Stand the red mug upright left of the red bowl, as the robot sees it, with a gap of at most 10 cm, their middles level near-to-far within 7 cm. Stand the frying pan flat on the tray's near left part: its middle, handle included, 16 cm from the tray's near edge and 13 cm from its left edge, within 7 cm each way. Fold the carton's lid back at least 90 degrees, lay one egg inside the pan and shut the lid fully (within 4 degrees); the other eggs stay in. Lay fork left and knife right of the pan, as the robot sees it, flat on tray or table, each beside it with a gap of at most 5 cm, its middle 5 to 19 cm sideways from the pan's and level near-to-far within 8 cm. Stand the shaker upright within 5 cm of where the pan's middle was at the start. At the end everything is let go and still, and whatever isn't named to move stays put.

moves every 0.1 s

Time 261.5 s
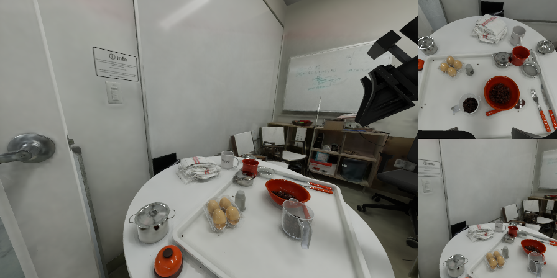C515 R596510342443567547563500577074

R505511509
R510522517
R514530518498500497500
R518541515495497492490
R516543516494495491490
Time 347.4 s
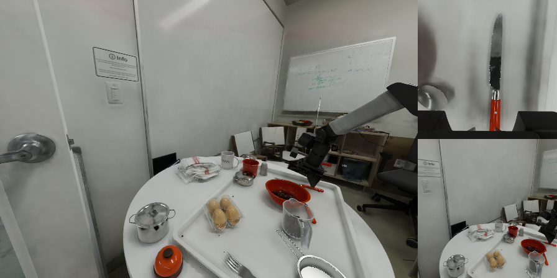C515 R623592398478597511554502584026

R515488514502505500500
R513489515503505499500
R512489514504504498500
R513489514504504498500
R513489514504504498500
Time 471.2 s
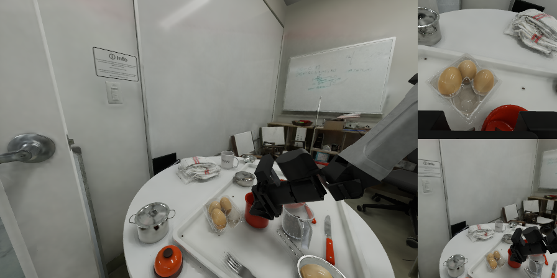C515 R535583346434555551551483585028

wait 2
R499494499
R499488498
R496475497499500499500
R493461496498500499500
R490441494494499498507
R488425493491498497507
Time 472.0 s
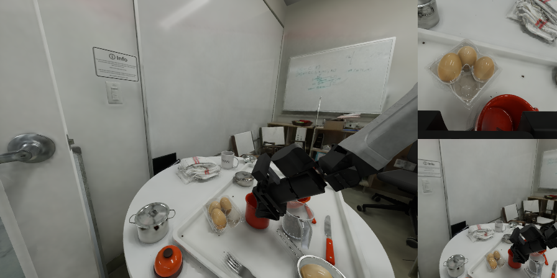C515 R539581344444569547548481586033

R482430496493498503509
R491437495493498506500
R512453490490498500500
R521467489489498497500
R518465494490498499500
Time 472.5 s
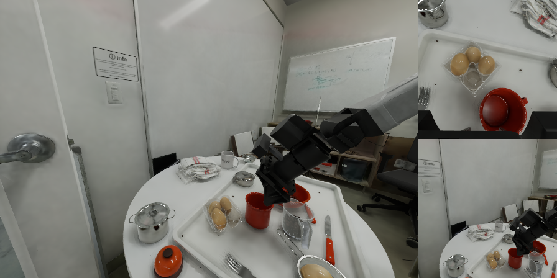C515 R543568340451579537545486588040

R516463496491499500500
R514462495492499501500
R507462496494499503500
R501466498496499505500
R500469499497499506500
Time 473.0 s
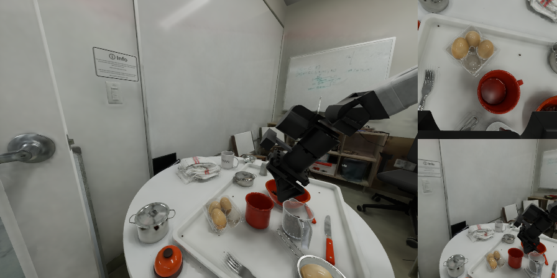C515 R551563338457585530544490589040

R502471499498499506500
R504471499499500506500
R506473498499500506500
R510478497499500504500
R512483496498500503500
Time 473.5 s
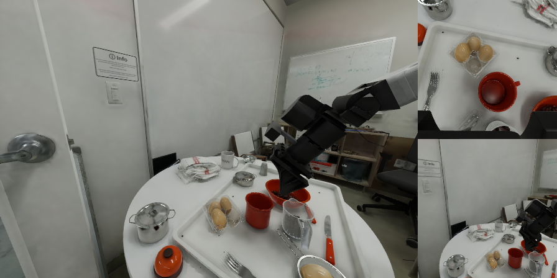C515 R552558337454583530544492590040

R512485497
R510486498
R507486499499500503500
R505487499499500503500
R504487498
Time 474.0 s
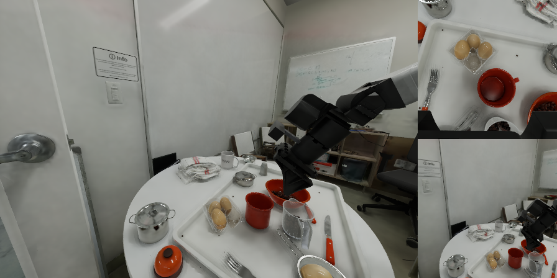C515 R553558337454584530544492590040

R504487499499500503500
R504487499499500503500
R502488499
R501493499
R502499499
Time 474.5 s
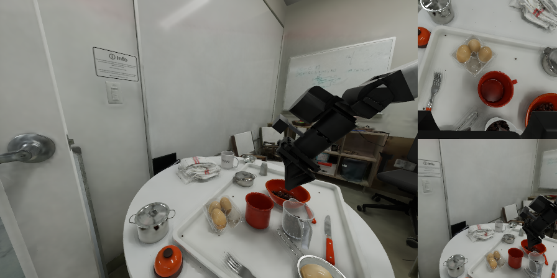C515 R554554337451582530544494590040

R502503499
R502503499
hold
hold
hold
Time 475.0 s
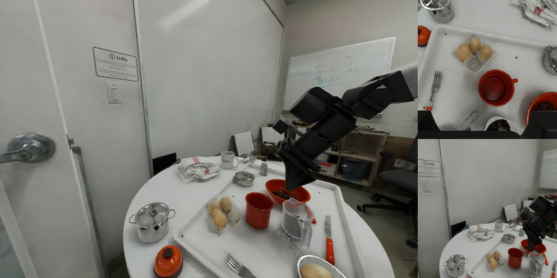C515 R554554337452582529544494590040

hold
hold
hold
hold
hold
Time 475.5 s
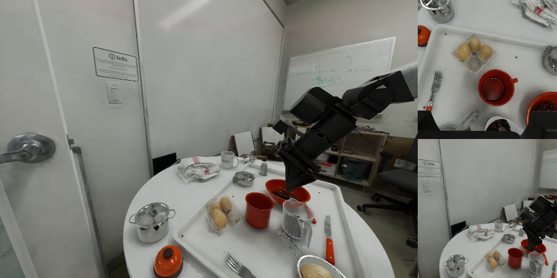C515 R554554337452583529544494590040

hold
hold
hold
hold
hold
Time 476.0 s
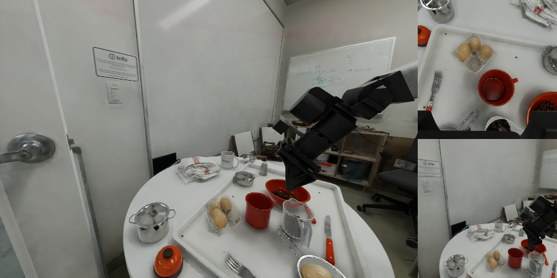C515 R554554337452583529544494590040

done
